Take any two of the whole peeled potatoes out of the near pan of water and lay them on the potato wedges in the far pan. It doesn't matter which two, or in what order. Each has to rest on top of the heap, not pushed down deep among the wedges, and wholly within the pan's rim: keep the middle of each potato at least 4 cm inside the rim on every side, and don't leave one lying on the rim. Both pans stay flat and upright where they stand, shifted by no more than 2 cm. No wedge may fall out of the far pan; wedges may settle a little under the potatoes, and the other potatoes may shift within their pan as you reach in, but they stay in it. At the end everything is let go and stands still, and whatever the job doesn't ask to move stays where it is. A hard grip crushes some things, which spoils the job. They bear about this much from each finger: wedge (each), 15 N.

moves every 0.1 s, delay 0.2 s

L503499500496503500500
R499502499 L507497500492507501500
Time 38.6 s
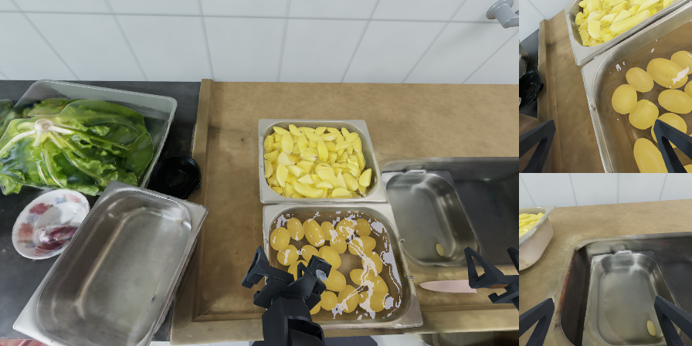C564 R630627267498537593600502501099e643639151 L514627262497562579588539472099e485631160

R499502499 L508493504490510502490
L508492505489512503490
L508495505488512503489
L509496504487512503495
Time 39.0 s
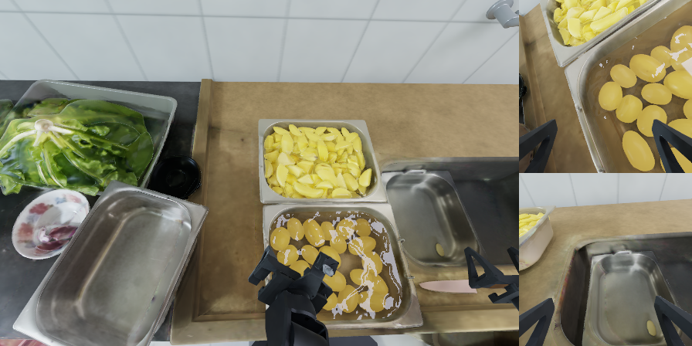C564 R630627267498537593600502501099e643639151 L518626261507572569585533458092e483629166

L508497504486512503491e475471535
L508497505487512503494e467462537
L502500504487512507491
L505501503486512505494
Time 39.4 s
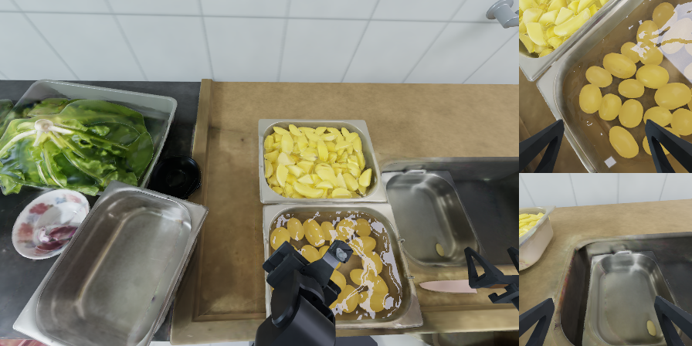C564 R630627267498537593600502501099e643639151 L524624261520585549573521435078e475619180

L506502504486512504491e472448537
L500503505486511505494e478448535
L500507505487510505492
L504509505489509504500
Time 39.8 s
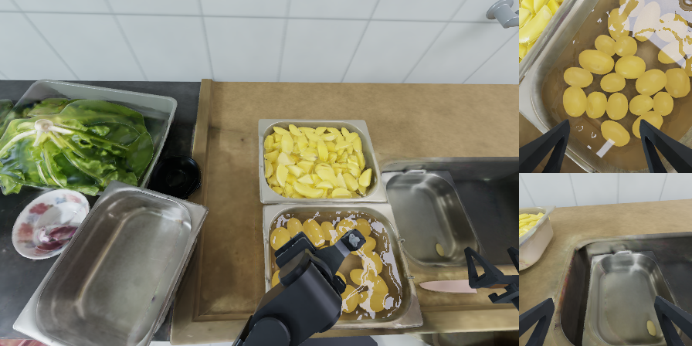C564 R630627267498537593600502501099e643639151 L529624261526593526559506420067e465603192

L508519506493504502500e502481519
L508524508498501502500e502487514
L505525504499500503500
L503517503
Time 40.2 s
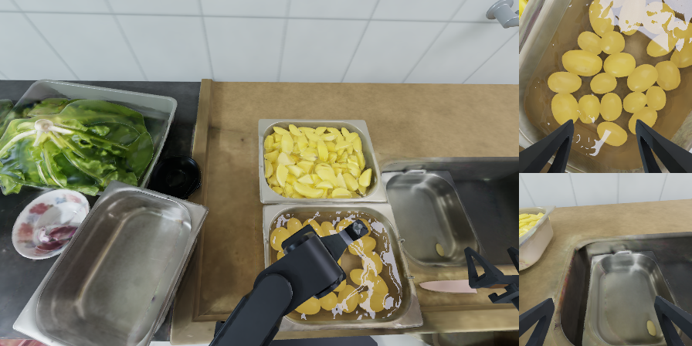C564 R630627267498537593600502501099e643639151 L532628262526595515552499415062e463594200

L503513503e499489507
L506513502e499486509
L500512501500502503500
L495508504
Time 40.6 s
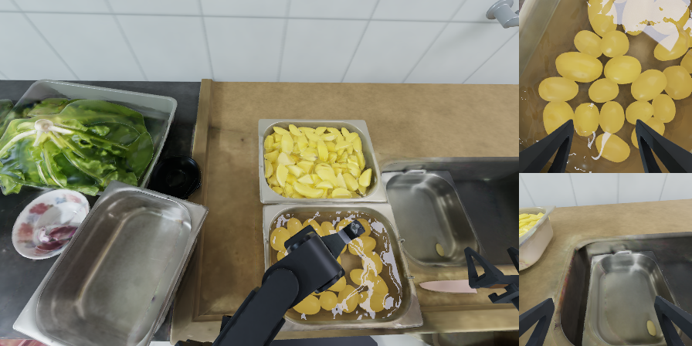C564 R630627267498537593600502501099e643639151 L535635263526596514553498415062e464593202

L495509504
L498509503e498488506
L499510502e498486507
L496508502
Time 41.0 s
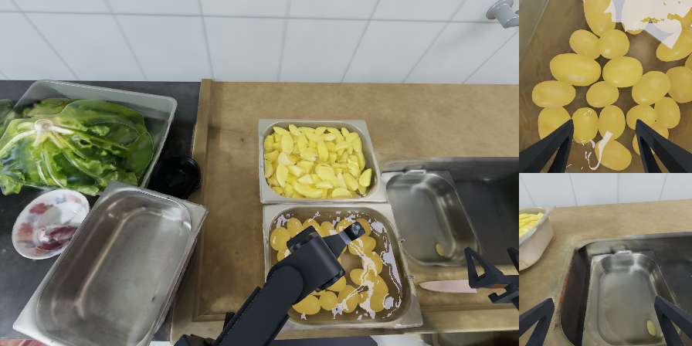C564 R630627267498537593600502501099e643639151 L536639264526596514553499415062e465590204

L494504504
L495502502
L497501501
L497501501
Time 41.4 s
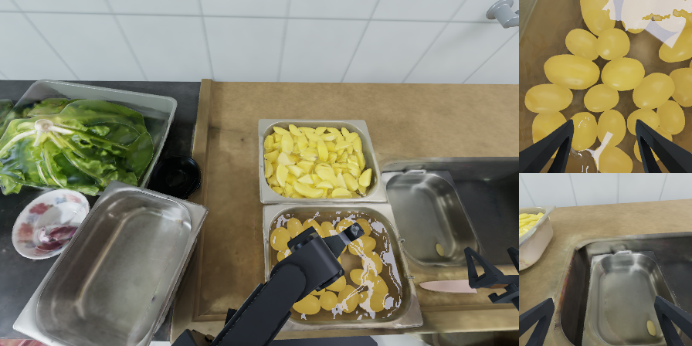C564 R630627267498537593600502501099e643639151 L536640264525596514552499415062e465588206

L497501501
L497501501
L497500502
L497499502
L498499502
hold
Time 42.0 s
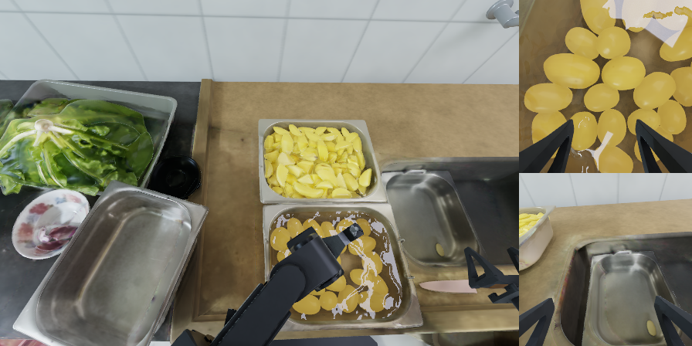C564 R630627267498537593600502501099e643639151 L535641264524596514552499415062e464588206

hold
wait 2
L500509501
L501518503
L503524501
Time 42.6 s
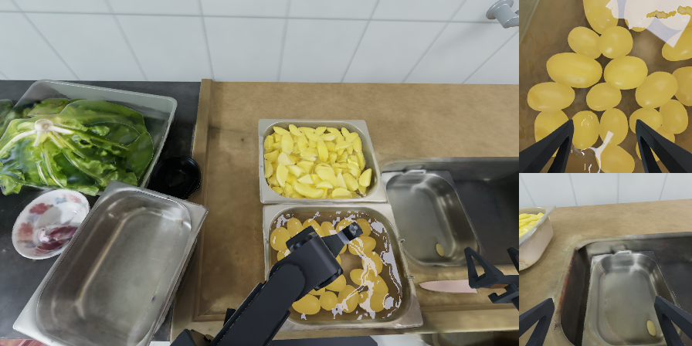C564 R630627267498537593600502501099e643639151 L535641265524596515552500415062e465588206

L506525499
L512526497
L514525497
L512525498
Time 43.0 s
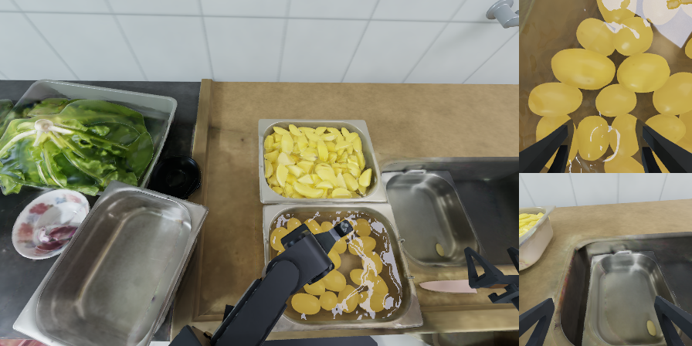C564 R630627267498537593600502501099e643639151 L533647267523596516554502416062e466589206

L511525498
L509520496
L506518495
L505512496
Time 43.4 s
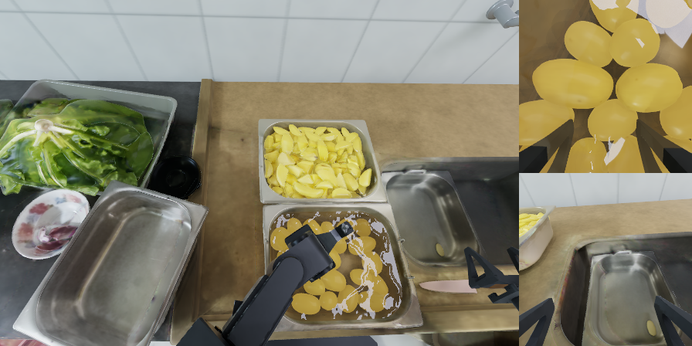C564 R630627267498537593600502501099e643639151 L536654268523596516553502415062e469592208

L507508496
L506506496499500499495
L505506496499500499495
L505505495499500499490
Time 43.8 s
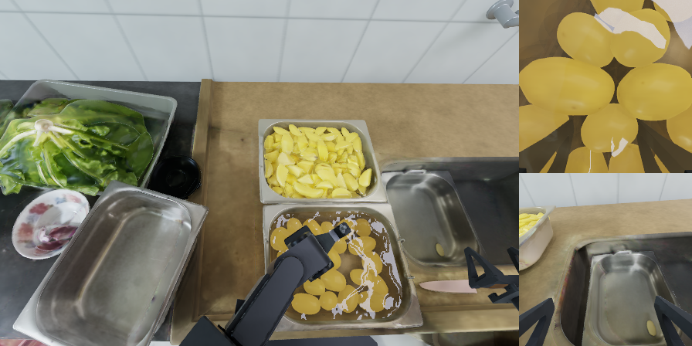C564 R630627267498537593600502501099e643639151 L536657268523596516553501415060e470593208

L505504496499501499490
L506504496499501499490
L506503496499500499490
L505503496499500499495
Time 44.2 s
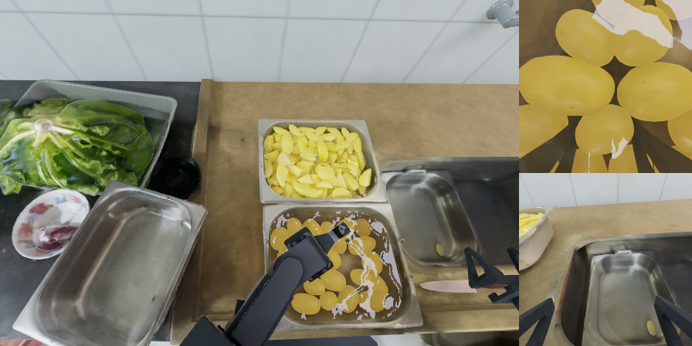C564 R630627267498537593600502501099e643639151 L536657268523596516553501415051e470593208

L505503496499501499495
L503491495499501499495
L500480493499501499505
L497466495
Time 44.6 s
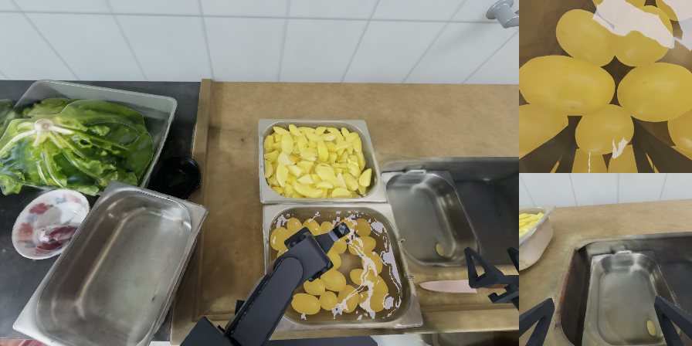C564 R630627267498537593600502501099e643639151 L536657268523596515554501416051e470593207

L494455501
L492443510504498500500
L495433516505497499500
L499436522508492497500
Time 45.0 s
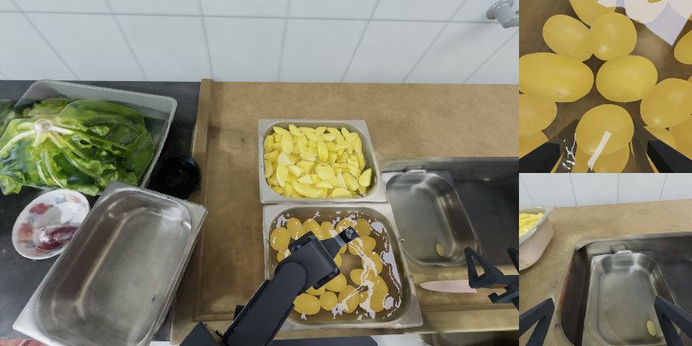C564 R630627267498537593600502501099e643639151 L537647264523597511554497416051e468591207

L496446525510486496500e491475505
L495458521508486496500e492477505
L493462519507488498500
L496475512504494499500
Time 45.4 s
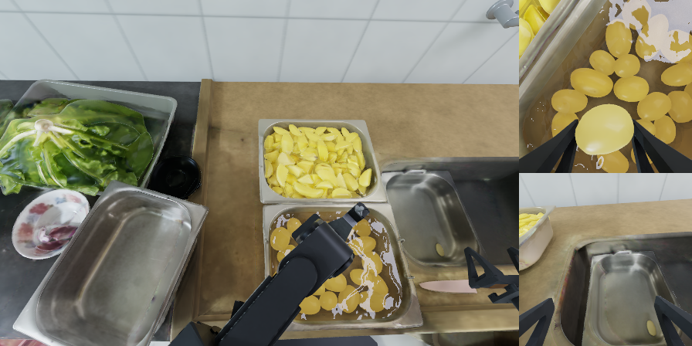C564 R630627267498537593600502501099e643639151 L537629272525594522567500426051e466585209

L498485505
L497489504
L497489504
L497489504
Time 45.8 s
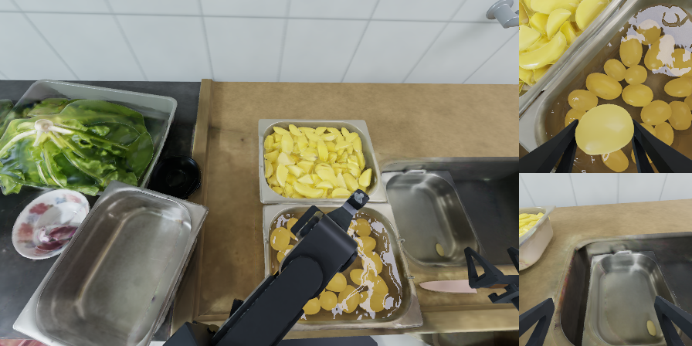C564 R630627267498537593600502501099e643639151 L536625274524594526571501429051e465582210

L496489504
L498491503
L498495502
L498498501
L498499500
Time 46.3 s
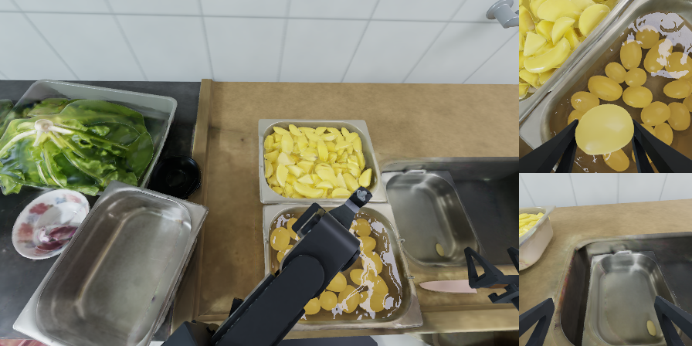C564 R630627267498537593600502501099e643639151 L537623275524593527571502429051e465582210

L498499500
hold
hold
hold
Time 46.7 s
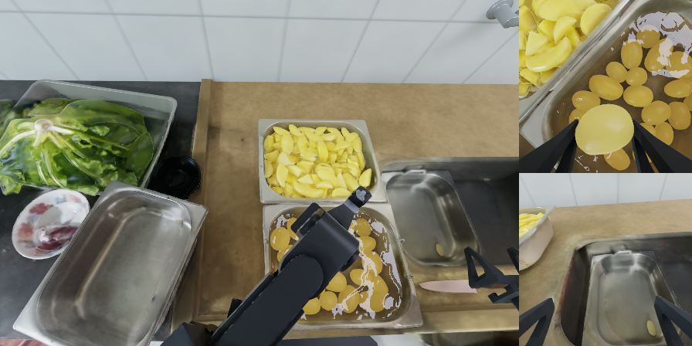C564 R630627267498537593600502501099e643639151 L536623275524593527571502429051e465581210

hold
L500499515502495499500
L500498529504490497500
L500498539504488497500
L503500540504488496500
L503500539504488497500e518497516
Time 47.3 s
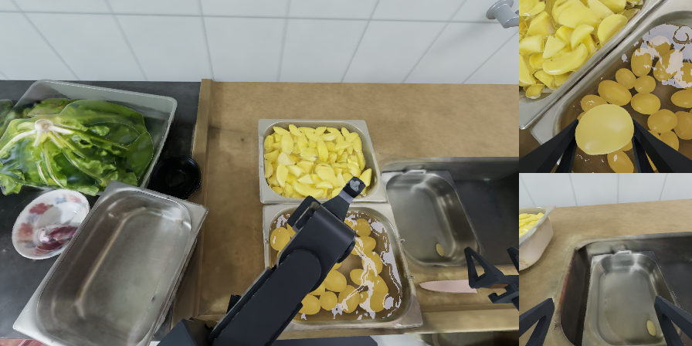C564 R630627267498537593600502501099e643639151 L534622281524592532576503435051e466581211

L500501538503488497500e518496516
L500501539503488498500
L502505536503488498500
L503504536503488497500
